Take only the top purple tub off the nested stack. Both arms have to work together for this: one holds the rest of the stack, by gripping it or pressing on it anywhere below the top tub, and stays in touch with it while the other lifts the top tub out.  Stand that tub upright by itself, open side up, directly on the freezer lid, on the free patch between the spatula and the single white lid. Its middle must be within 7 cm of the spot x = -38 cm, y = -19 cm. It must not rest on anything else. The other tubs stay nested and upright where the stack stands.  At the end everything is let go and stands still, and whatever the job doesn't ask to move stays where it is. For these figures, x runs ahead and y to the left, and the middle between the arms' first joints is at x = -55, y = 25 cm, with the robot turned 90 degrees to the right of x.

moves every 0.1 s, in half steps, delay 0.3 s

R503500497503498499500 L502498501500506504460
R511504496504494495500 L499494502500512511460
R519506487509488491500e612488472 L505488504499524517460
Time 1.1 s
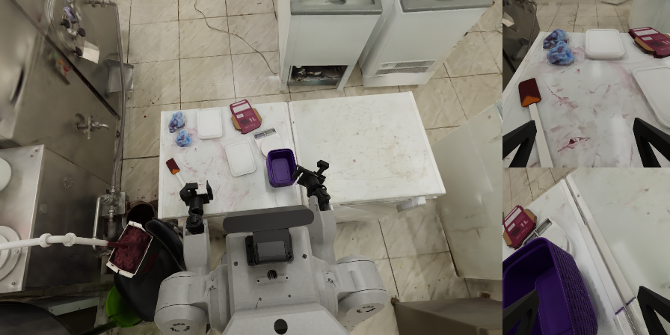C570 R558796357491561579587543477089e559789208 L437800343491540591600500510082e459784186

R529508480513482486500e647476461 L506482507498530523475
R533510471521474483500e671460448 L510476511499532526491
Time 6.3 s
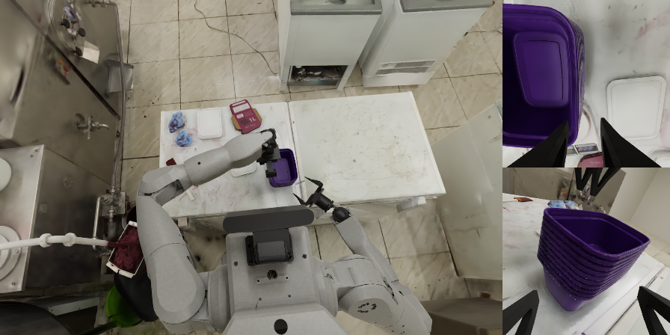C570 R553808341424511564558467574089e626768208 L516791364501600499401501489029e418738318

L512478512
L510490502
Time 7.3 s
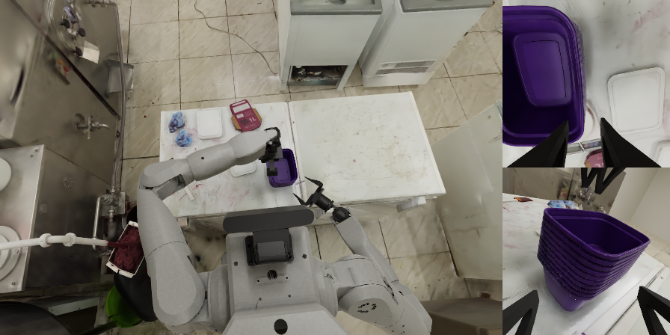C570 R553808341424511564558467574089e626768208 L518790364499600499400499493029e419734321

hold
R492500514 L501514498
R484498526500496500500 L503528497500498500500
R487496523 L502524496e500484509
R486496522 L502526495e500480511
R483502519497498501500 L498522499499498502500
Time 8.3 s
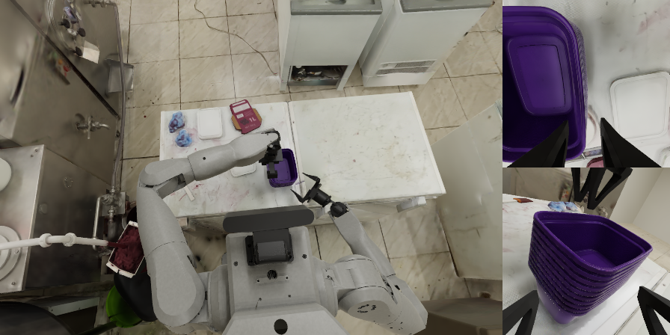C570 R549808346422511562556466576089e625771214 L518796364499600499400499493029e419732321

R487504509497498501500 L502518495e502500501
R487504509 L502520496e504500502
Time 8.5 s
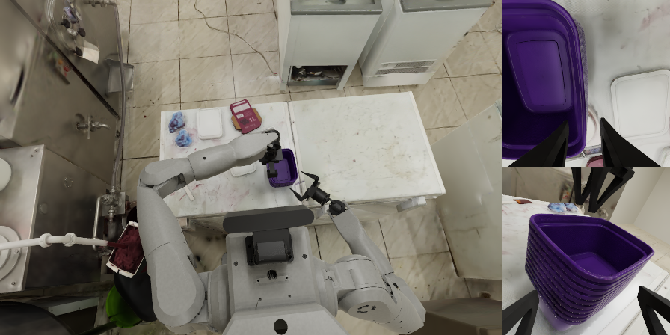C570 R548807348422510562556466576089e624772215 L518797364500600500400500492029e420733321

R490502508 L498516499
R493500506500498500484 L500508500
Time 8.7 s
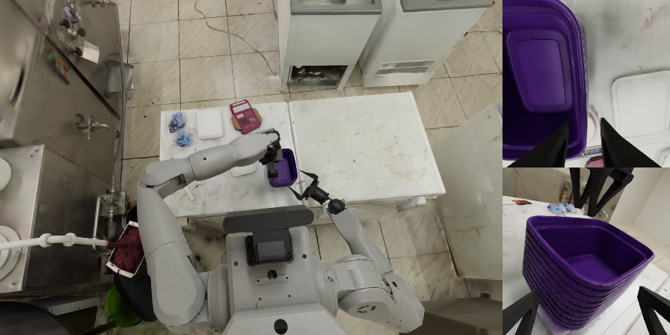C570 R547807349422510561555466576089e624772216 L519798364500600500400500491029e420733321

R495504502498498499484
R498504499498500499493
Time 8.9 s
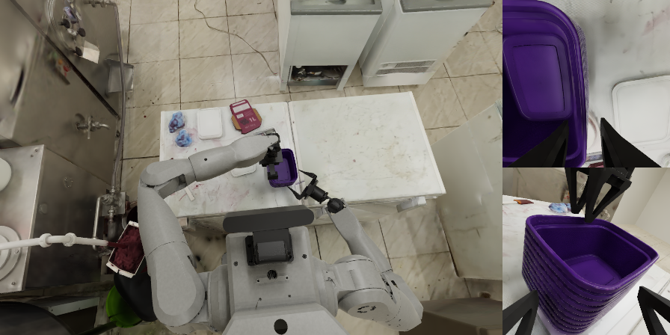C570 R546807350421510561555466576089e623773217 L518800363499600499400499491029e420733321

hold
hold
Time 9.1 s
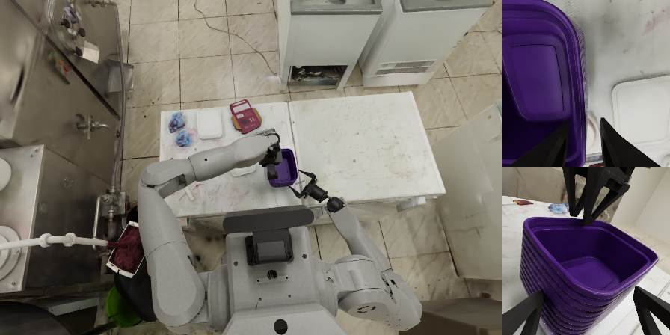C570 R545807350421510560554466577072e623773218 L518800363499600499400499491029e420733321

hold
hold
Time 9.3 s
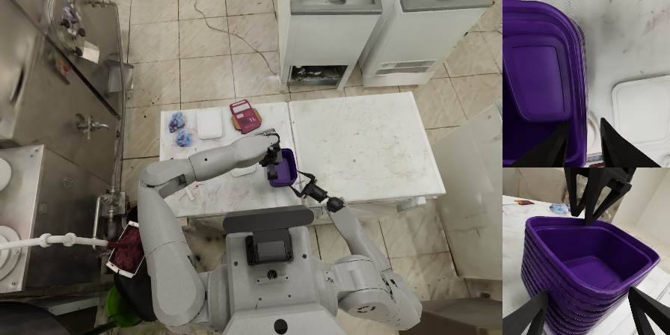C570 R546807350421510560554466577073e623773218 L518800363499600499400499491029e420733321

hold
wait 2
R496500500
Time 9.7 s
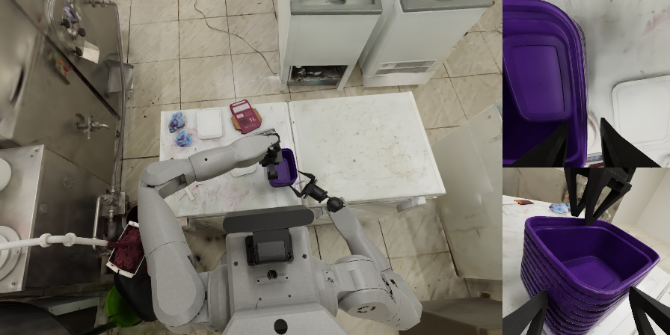C570 R546807350421511560554466577073e623773218 L518801363499600499400499491029e420733321

R496500500
L500500500500500500471
L500500500500500500471
L500500500500500500486
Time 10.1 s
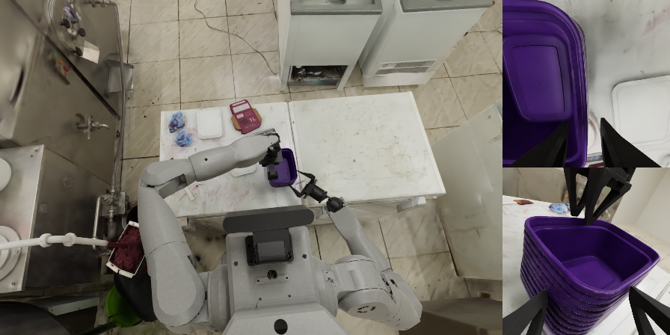C570 R545807350421511561555466577073e623773218 L518801363499600499400499491022e420733321

hold
hold
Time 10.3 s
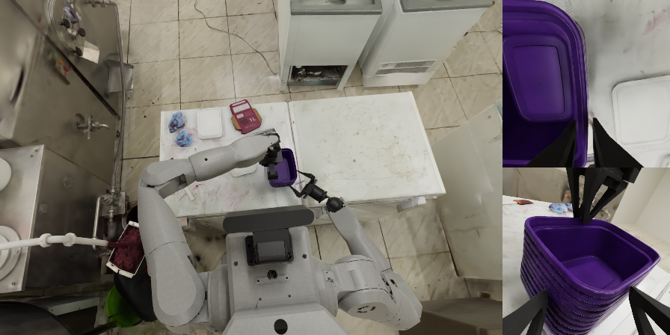C570 R545807350421511561555466577073e623773218 L518800364499600499400499491006e420733321

hold
R498502499 L500492500
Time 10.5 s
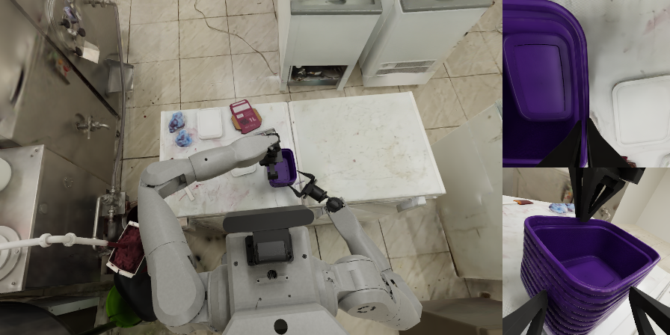C570 R545807350421510561555466577073e623773218 L518800364499600499400499491006e420733321

R497502501 L500482500
L500464500
R497502503 L500448500
L501434503
L500436504
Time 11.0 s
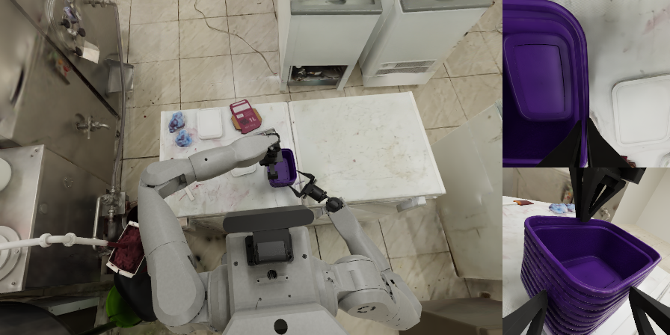C570 R545807350421510561555467577073e623773218 L518799363499600499400499491006e420732322

L497452503e492458514
L497462503e492456514
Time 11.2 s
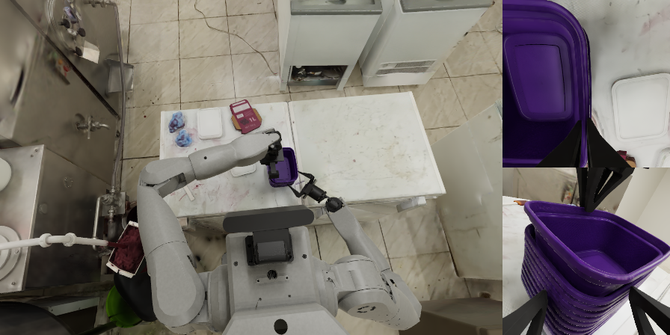C570 R544807350421510561555466577073e623774218 L519791363499600499400499492006e420729323

R499502502 L496464505
L497468503
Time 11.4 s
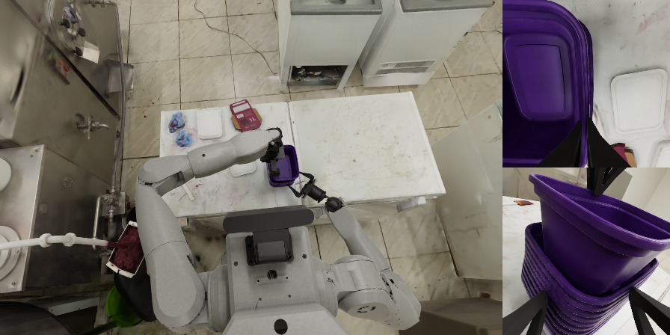C570 R544807350421510561555466577073e623774218 L519787363499600499400499491005e419726324

L498474499
L498480499e494472508
